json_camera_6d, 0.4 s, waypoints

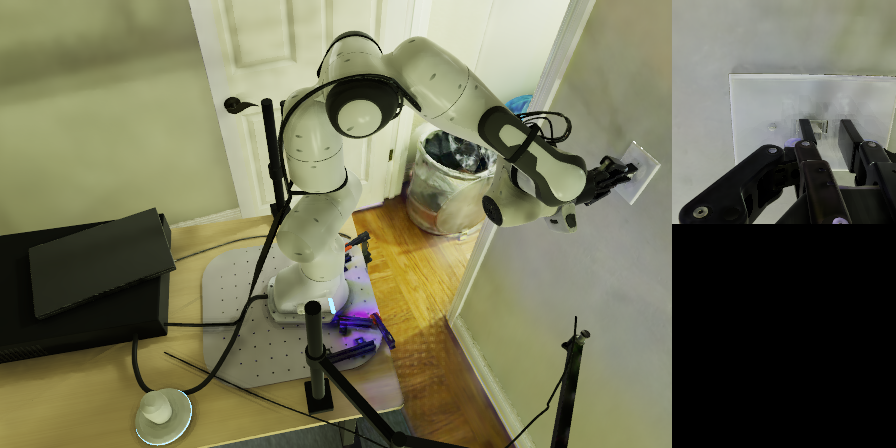R 643 -112 1030, 95 -25 21, 1 -64 -77, 21. Camera 1073, 0 -63 -78
{"arm": {"position": [0.643, -0.112, 1.030], "rotation": [-0.325, -0.731, 0.600, 0.007, -0.636, -0.771], "gripper": 0.021}}

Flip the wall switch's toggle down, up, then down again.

{"arm": {"position": [0.641, -0.114, 1.028], "rotation": [-0.328, -0.732, 0.597, 0.003, -0.632, -0.775], "gripper": 0.020}}
